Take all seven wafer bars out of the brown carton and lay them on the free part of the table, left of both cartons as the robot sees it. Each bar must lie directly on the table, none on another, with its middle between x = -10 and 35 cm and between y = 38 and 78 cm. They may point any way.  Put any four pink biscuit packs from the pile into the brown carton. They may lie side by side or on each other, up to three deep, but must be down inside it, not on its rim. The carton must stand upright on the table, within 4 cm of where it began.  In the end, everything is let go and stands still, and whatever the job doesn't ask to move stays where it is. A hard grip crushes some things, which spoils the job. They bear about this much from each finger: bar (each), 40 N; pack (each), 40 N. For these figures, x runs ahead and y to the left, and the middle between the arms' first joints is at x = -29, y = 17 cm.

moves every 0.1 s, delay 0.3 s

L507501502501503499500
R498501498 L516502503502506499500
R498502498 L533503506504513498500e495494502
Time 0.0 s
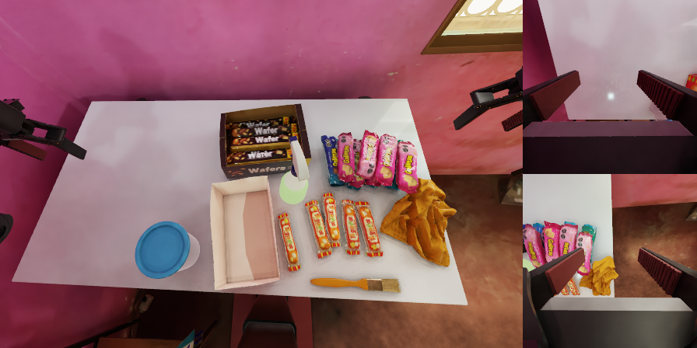C567 R612603313501600503600500493085e635572266 L385604303501600503600499499087e357577263

L548503509506519496500e496493504
L556504510506522496500
L562505511507524496500
L565505511508525495500
L565505510507524495500
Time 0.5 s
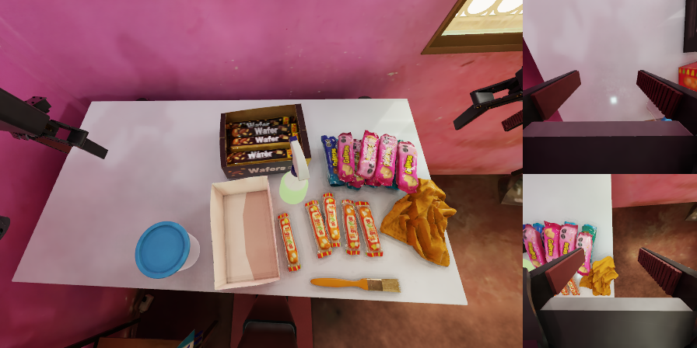C567 R612603313501600503600500493085e635572266 L400605306507599509597496477087e358576264

L564505510507524495500
L564504511507525495500
L565504510507524495500
L565503509507524495500
L565502508507524495480
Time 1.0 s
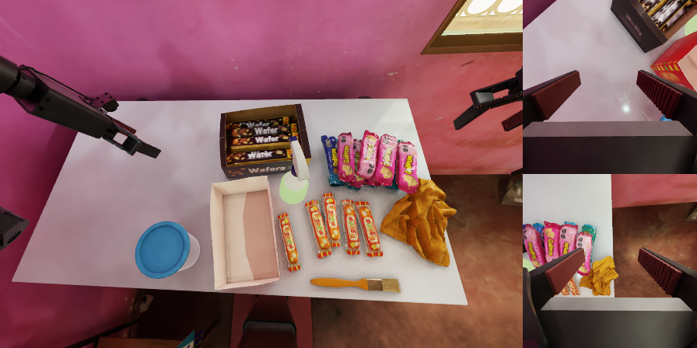C567 R612603313501600503600500493085e635572266 L433607312521596516575495434087e367576269

L565501507507524495480
L565499506507524495466
L565498505507523495483
L551507503505518496482
L536517501503512497493
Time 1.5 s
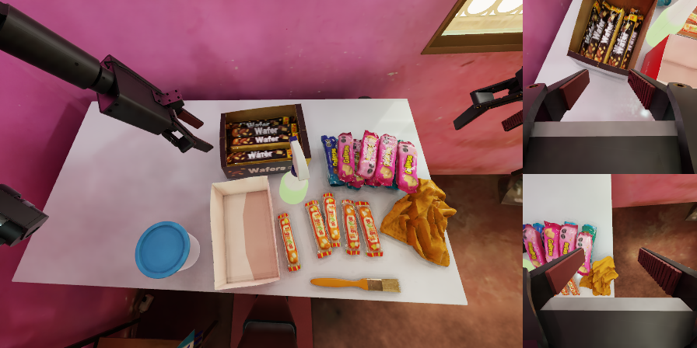C567 R612603313501600503600500493085e635572266 L467608317537591516536502407060e378575274

L518520499501506498495
L506519498
L502511498
L502504497
L502501497
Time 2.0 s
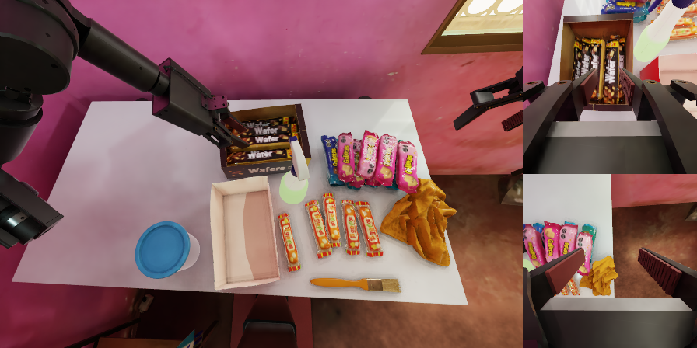C567 R612603313501600503600500493085e635572266 L486613318546588512512508401037e385575275

L502501498
L502501498
L501501498
hold
hold
hold
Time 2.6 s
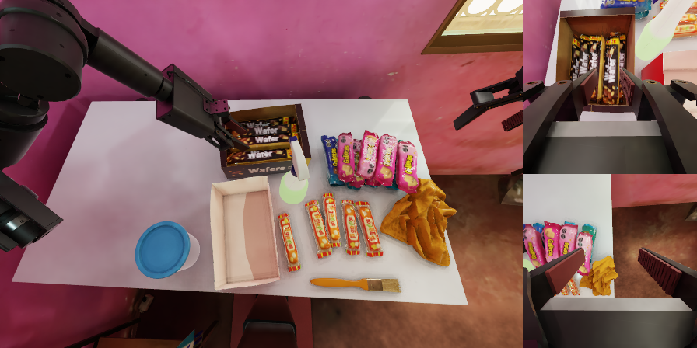C567 R612603313501600503600500493085e635572266 L486615318546588512512507401037e385575275

hold
L499508499497500504500
L499516498495501508500
L499529497492503512500
L498540496490504516500
L500532497494502510500
L502520499
L500511499
L499504499
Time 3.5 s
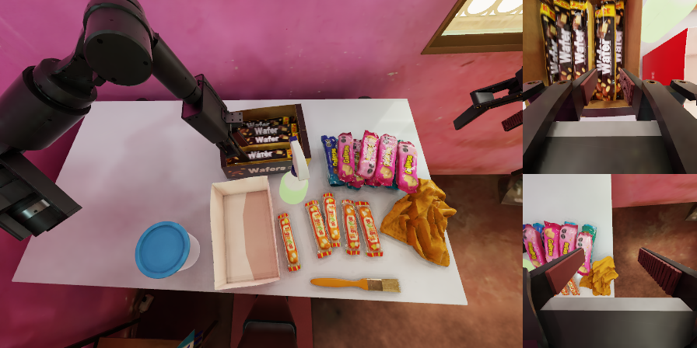C567 R612603313501600503600500493085e635572266 L485629316529596500508497400037e394572279

hold
hold
L500503503
L500507506
L499510504
L499511501
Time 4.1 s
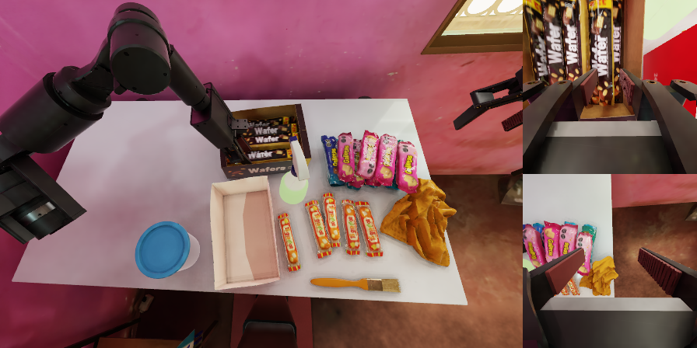C567 R612603313501600503600500493085e635572266 L486632316528596499508497400037e396572278

L500511500
L500511500
L500506499500500500495
L499502499500500500495
L500500500500500500491
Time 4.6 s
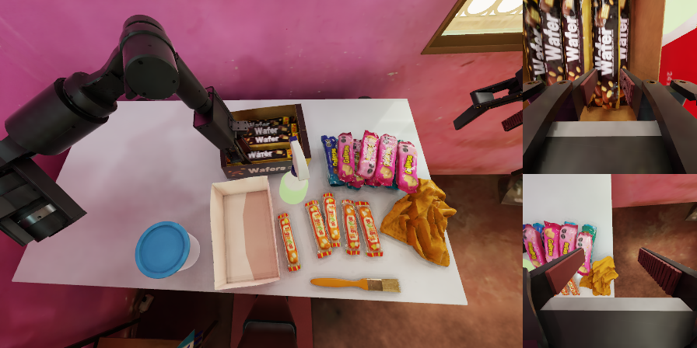C567 R612603313501600503600500493085e635572266 L485637318528596499508497400037e396573278

L500500500500500500491
L500500500500500500491
L500500500500500500491
L500500499500500500495
L500500500500500500495
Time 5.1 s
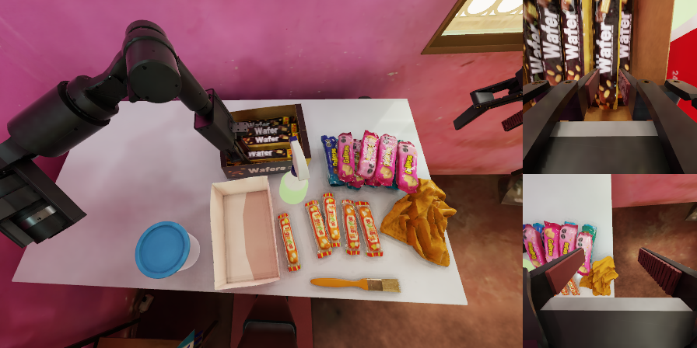C567 R612603313501600503600500493085e635572266 L485639318528596500508497400031e395573277

L500500500500500500495
L500500500500500500506
hold
hold
L500493500
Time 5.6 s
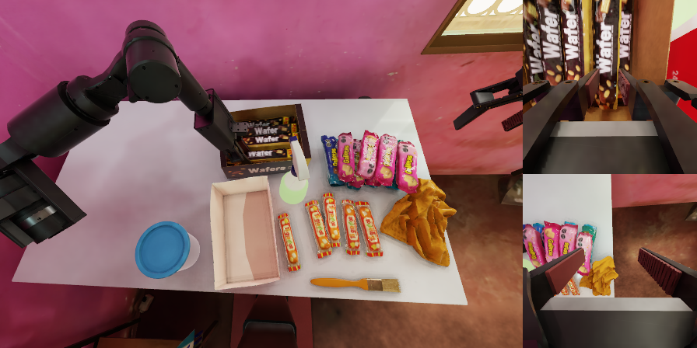C567 R612603313501600503600500493085e635572266 L485639318528596500508497400030e395573277

L501486500
L504485503500489501500
L506486505500478501500
L508491506500472501500
L510495507499468502500
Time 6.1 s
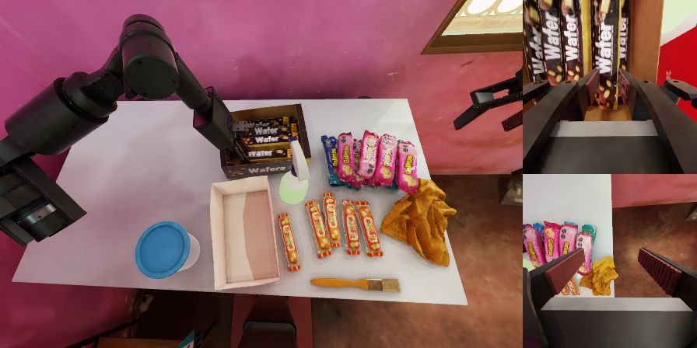C567 R612603313501600503600500493085e635572266 L485636318527596500512497401030e397573278

L510490505497473506500
L509482504494479510500
L502468504489490514500
L494457503485501516500
L475454503492507509500
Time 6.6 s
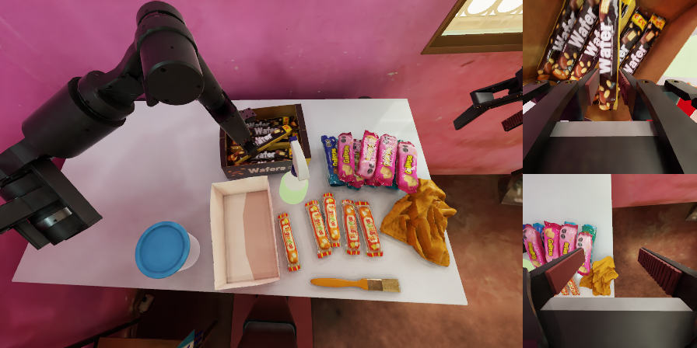C567 R612603313501600503600500493085e635572266 L489631321517598509561496421030e407571278

L456458502500511501500
L446474511502513498500e450501513
L445485520502514496500e447500510
L444495531503514495500
L445503537503514494500
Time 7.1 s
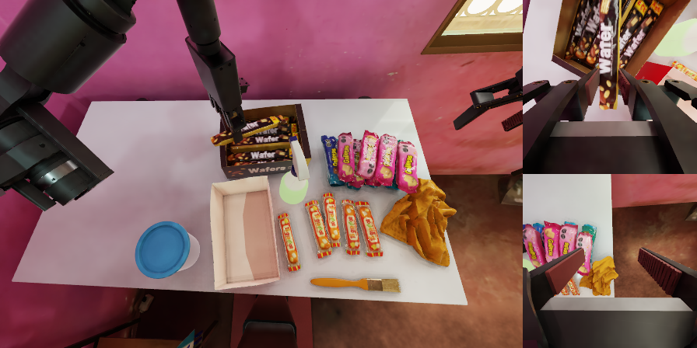C567 R612603313501600503600500493085e635572266 L477611321501600496555496416030e415554287

L445506538503513493500
L445506538503513493500
L445506539503513494500
L444506539502513494500
L448509536502512494500
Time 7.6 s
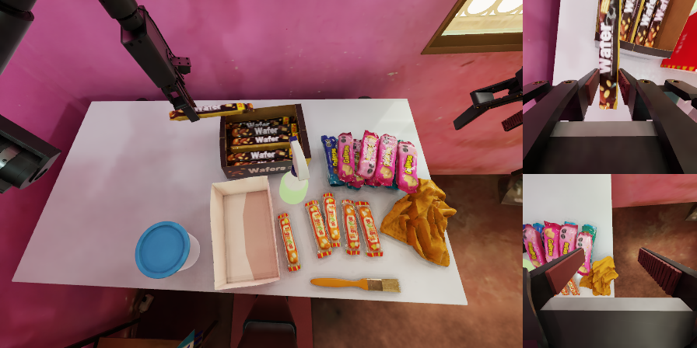C567 R612603313501600503600500493085e635572266 L450610339511599499526496403030e389555290

L451512534502511494500
L463525525502508494500
L474537517501504495500
L486546509501502497500
L496554502500499498500
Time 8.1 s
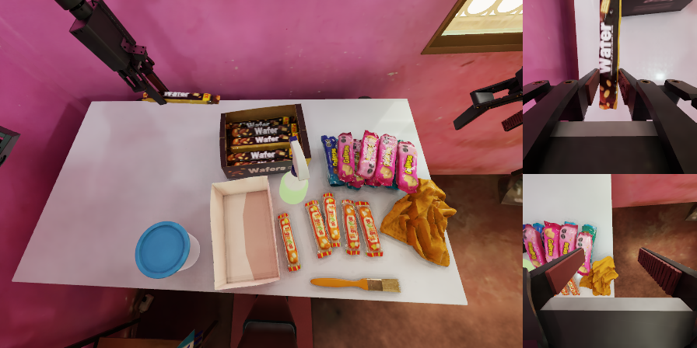C567 R612603313501600503600500493085e635572266 L424616358522597499499499400030e374552290

L500544498
L500530498
L500520500
L501514500
L500507500500500500514
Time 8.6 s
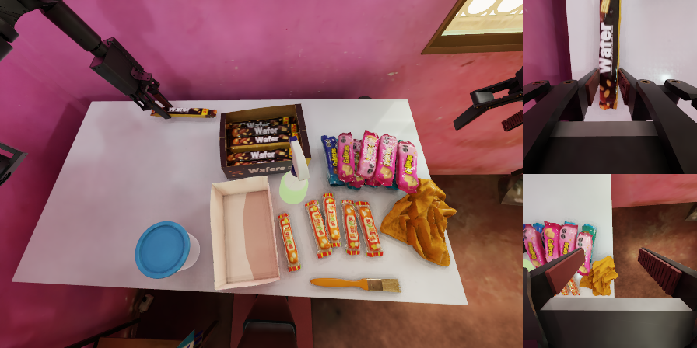C567 R612603313501600503600500493085e635572266 L419639362527596499496500400030e372557286

L500503500500500500512
L500500500500500500509
hold
hold
hold
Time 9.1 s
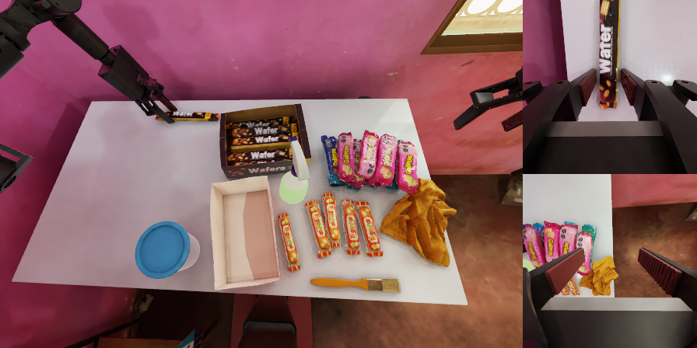C567 R612603313501600503600500493085e635572266 L419643362527596499496500400041e373558286

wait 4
L500493500
L500486500
L505473496501500499500
L510463491
L524466478501499497500
L536472467501498496500
L540475461502499496500
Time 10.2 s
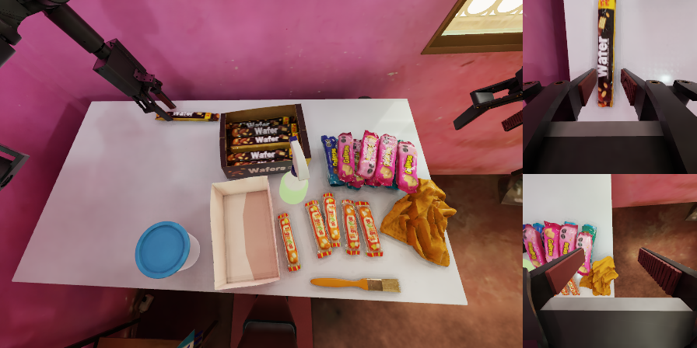C567 R612603313501600503600500493085e635572266 L422636360528596499497500400041e371558285

L541474461502499496500
L541475460502499496500
L541475461502499496500
L544477466502499496500
L547480472502499496500
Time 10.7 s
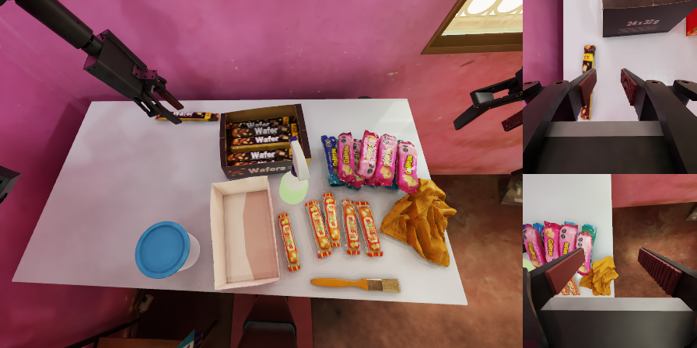C567 R612603313501600503600500493085e635572266 L439620343534594503503502400041e366564280

L552486482502499496500
L556490490502499496500
L561493498502499495495
L563496504502499495495
L549507504501499497495
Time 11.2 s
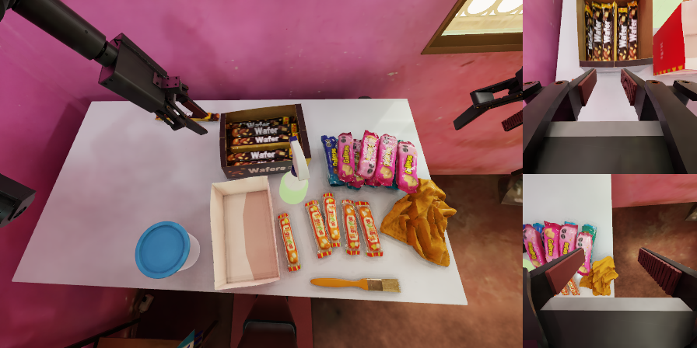C567 R612603313501600503600500493085e635572266 L463610328540591507508504400041e374569278

L534516502501499498500
L517518500
L504517500
L500510499
L500504499
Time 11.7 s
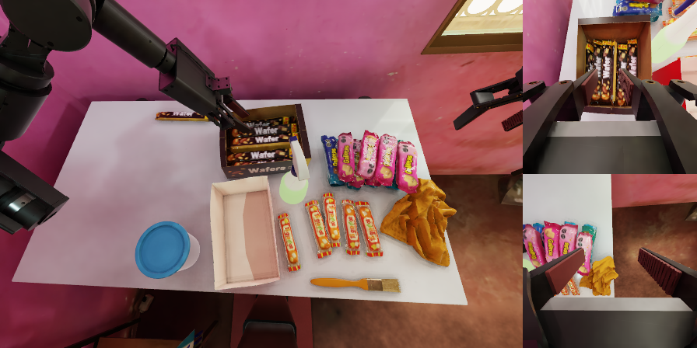C567 R612603313501600503600500493085e635572266 L488612329546588511510507401036e388571280

hold
L500500500
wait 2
L501507500499501501500
L502513500498501502500
L503526500496501504495
L505536500494502505495
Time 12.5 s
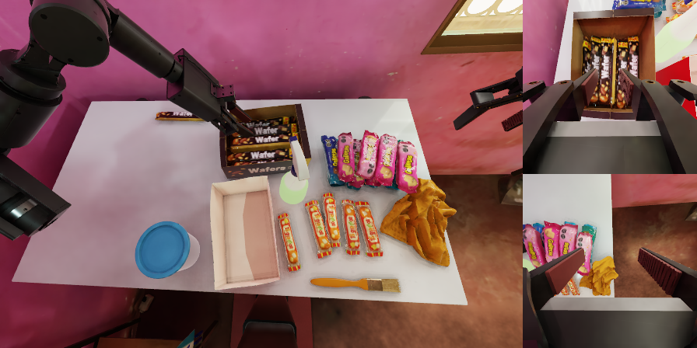C567 R612603313501600503600500493085e635572266 L488617329546588511510506401036e388572278

L504533500496502503495
L502527500
L501520500
L500516499
L500512499
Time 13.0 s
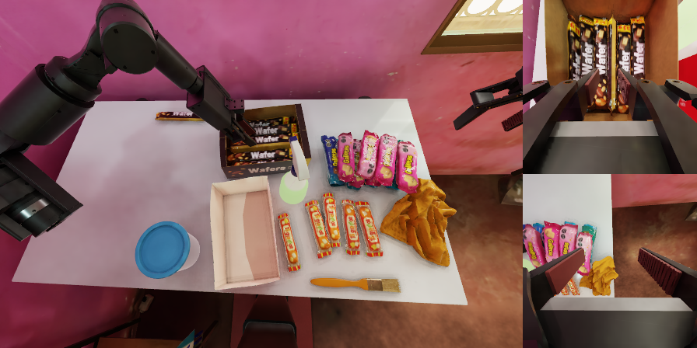C567 R612603313501600503600500493085e635572266 L490631329541591504507501400031e393572278

L500511500
L500506500499500500495
L500502500499500500495
L500500500500500500491
L500500499500500500491
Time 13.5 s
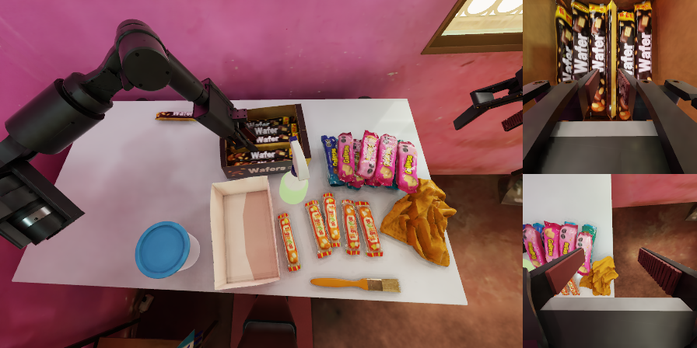C567 R612603313501600503600500493085e635572266 L490638329541591504507501400030e393575276

L500500499500500500491
L500500500500500500491
L500500500500500500492
L500500500500500500493
L500500500500500500495
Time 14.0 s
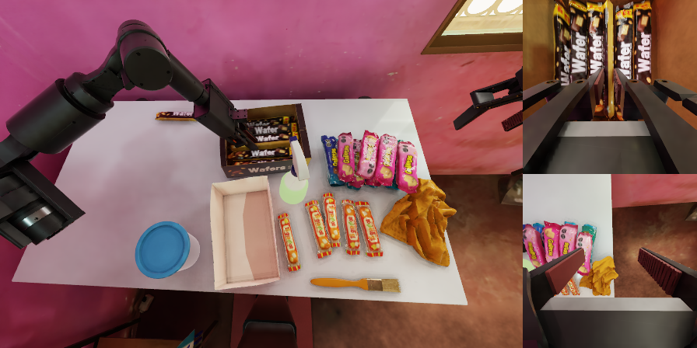C567 R612603313501600503600500493085e635572266 L490638329541591503507500400015e393575276

L500500500500500500495
L500500500500500500506
hold
hold
hold
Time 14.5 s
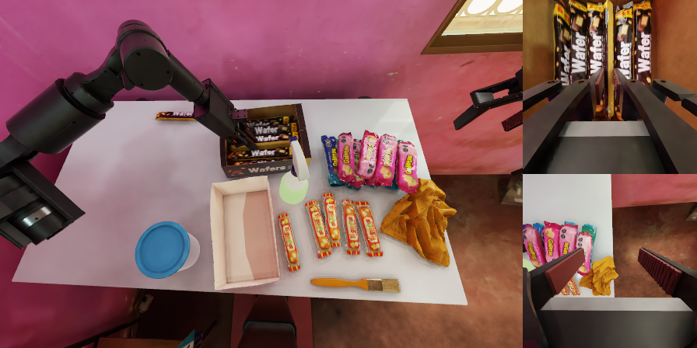C567 R612603313501600503600500493085e635572266 L490638329541591503507500400015e393575276

L500493500
L501486500
L503481499500495501500
L505477498500490500500
L507486495500480500500
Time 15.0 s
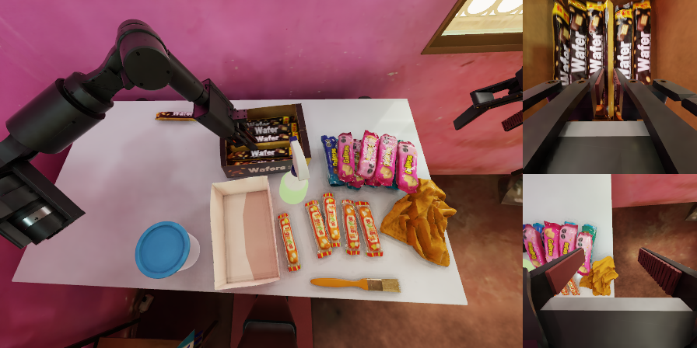C567 R612603313501600503600500493085e635572266 L490637328540591503507500400015e393575276

L508496492500471501500
L509500489501470502500
L509500489501469501500
L509487493493482511500
L508474497484494520500
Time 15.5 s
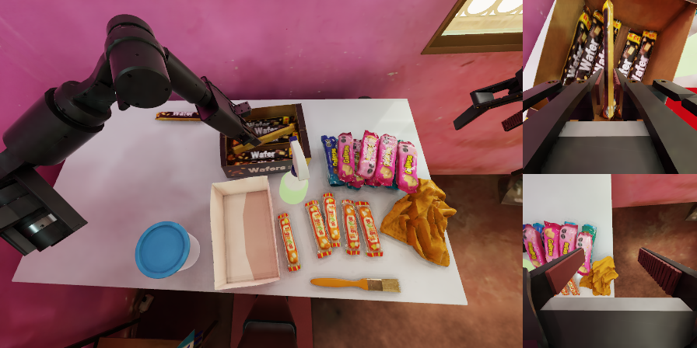C567 R612603313501600503600500493085e635572266 L492630327535592517545500411015e398575275

L499459502486499516500
L486457501490504511500
L469460501495508506500e491471522
L456462500500510501500e467488517
L447474508506512499500
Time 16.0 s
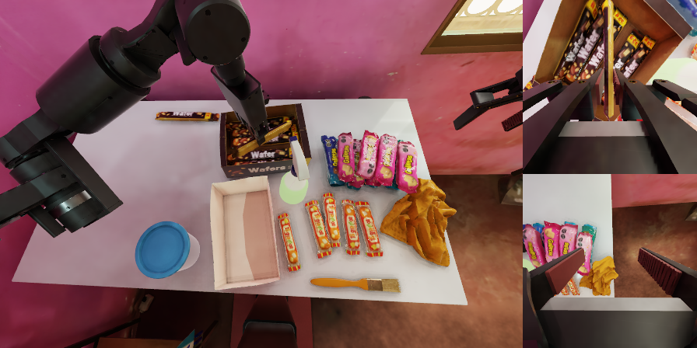C567 R612603313501600503600500493085e635572266 L493620323509599507563500422014e418563281

L445487513509514498500
L442499517513516497500
L440506521516516496500
L439509522516516497500
L438508521516516497500
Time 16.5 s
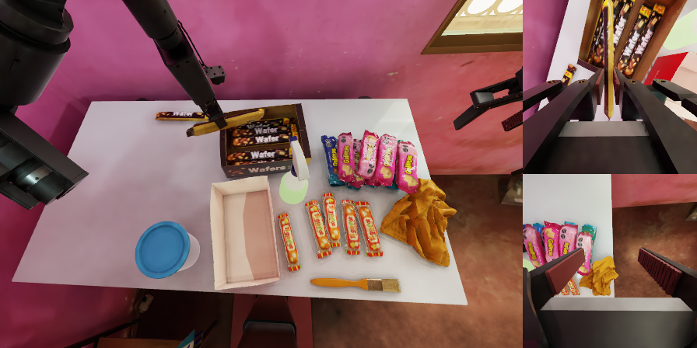C567 R612603313501600503600500493085e635572266 L469606328510599513542507410014e400560286

L438508521515516496500
L437509520515515496500
L441513519515513496500
L445517517514513496500
L458530513512509497500
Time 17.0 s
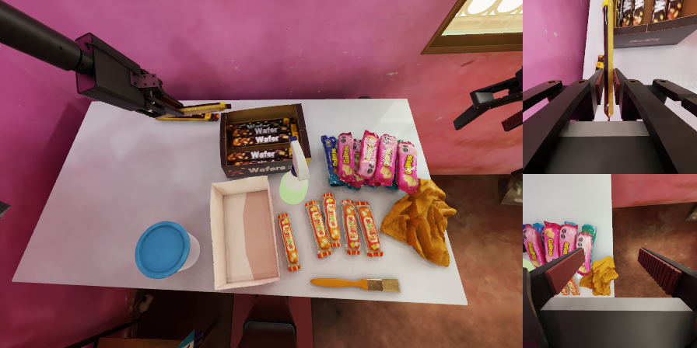C567 R612603313501600503600500493085e635572266 L440609341527590535511534406014e360569271

L470541510511505497500
L486549503509502497500
L495552500507499497500
L500541499504500498500
L500529498
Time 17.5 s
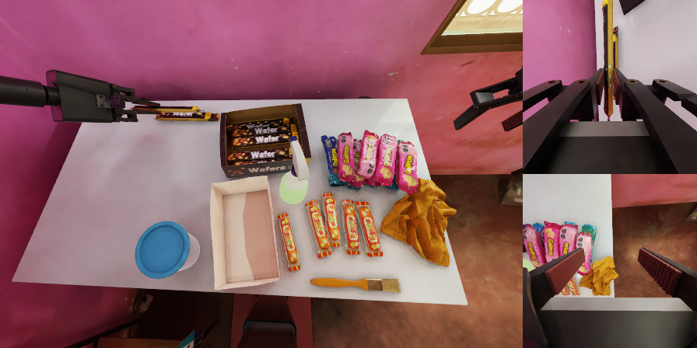C567 R612603313501600503600500493085e635572266 L419622351540576551495557418014e336572243

L501518500
L501514500e506507494
L500507500501500500514e504505495
L501502499501499500513
L500500499500499500509
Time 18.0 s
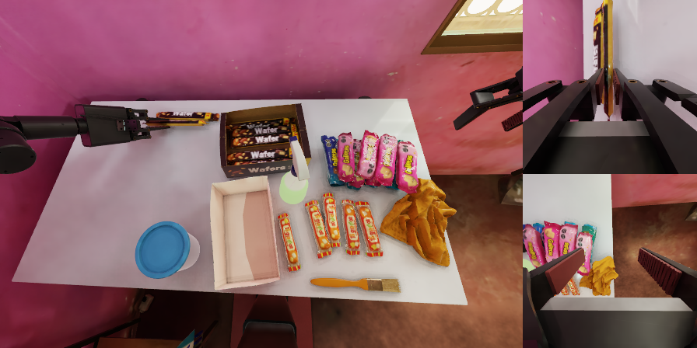C567 R612603313501600503600500493085e635572266 L418638351542572554496561421014e338578232

hold
hold
hold
hold
hold
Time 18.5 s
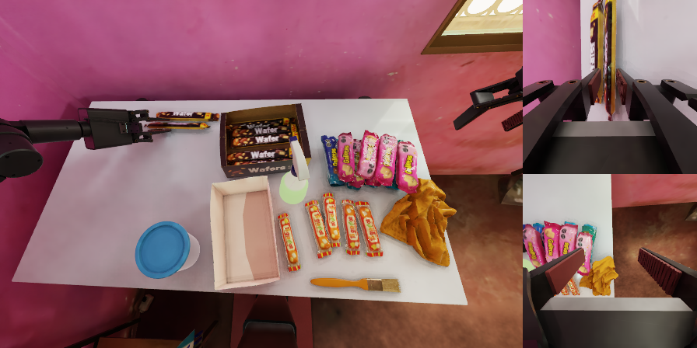C567 R612603313501600503600500493085e635572266 L418640351541572555497562422026e339579230

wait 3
L498494498
L496488496
L500477489499500500500
L503468483497500500500
L522468477493500499500
L539472473490499498500
L546472473490499498500
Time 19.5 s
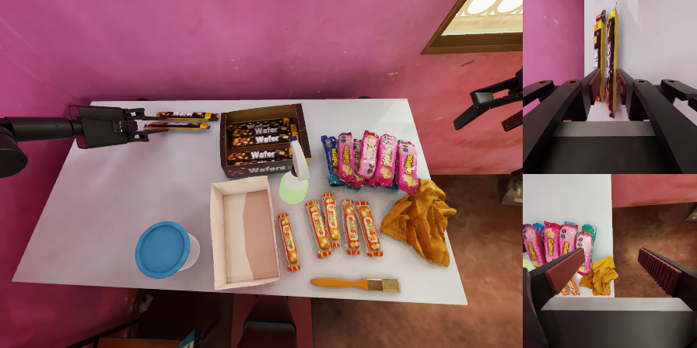C567 R612603313501600503600500493085e635572266 L419633347542573554498560420026e338578231

L548474472490499498500
L549474472490500498500
L550473472489500498500
L552476478489499498500
L554479483490499498500
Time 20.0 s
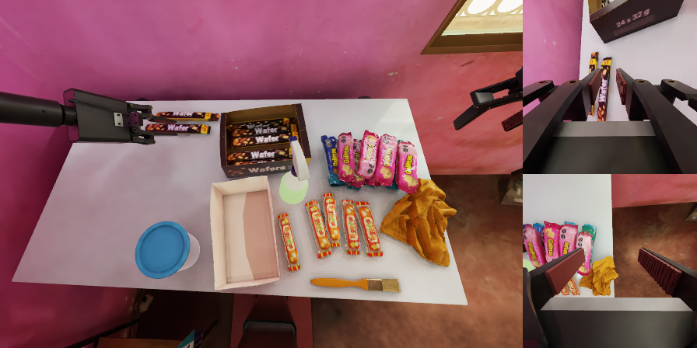C567 R612603313501600503600500493085e635572266 L437620332542581541504543410026e345578245

L557485490490500498505
L559489496489500498505
L561492501489499498508
L563494505489499497505
L548506504492499498505
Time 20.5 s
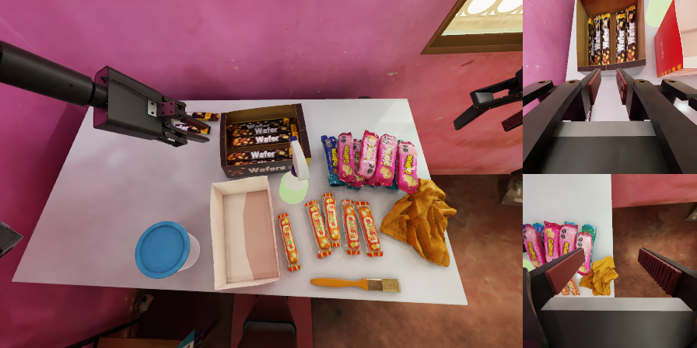C567 R612603313501600503600500493085e635572266 L464610321544587524508523403027e367578266

L532515502495500499500
L514518500497500499500
L504517500
L500510500
L500503500
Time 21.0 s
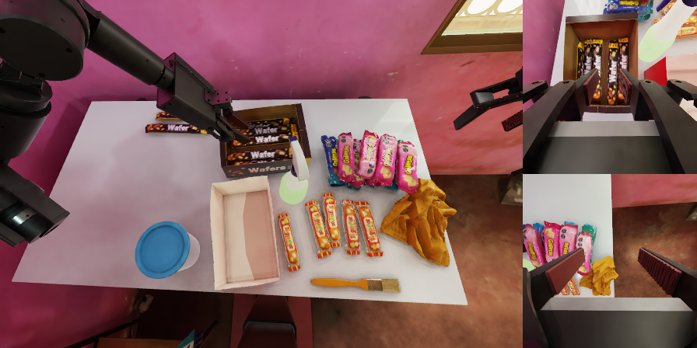C567 R612603313501600503600500493085e635572266 L488613321546588511510507401034e388575276

hold
hold
L504506502499500500500
L508512503498501500500
L516525506497502500496
L523536509495502500500
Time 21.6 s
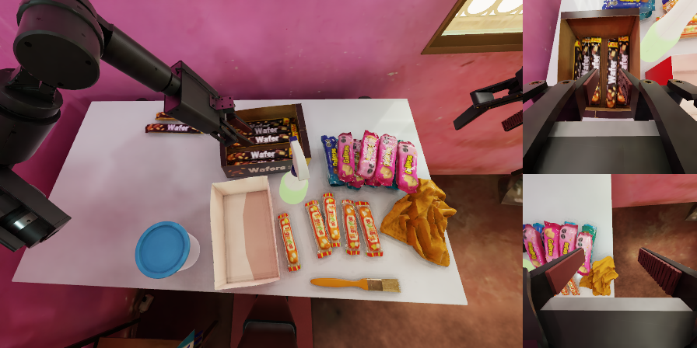C567 R612603313501600503600500493085e635572266 L488617322546588511511506401034e388576274

L518537504496501500500
L511533499
L505525498
L501517498
L500511499
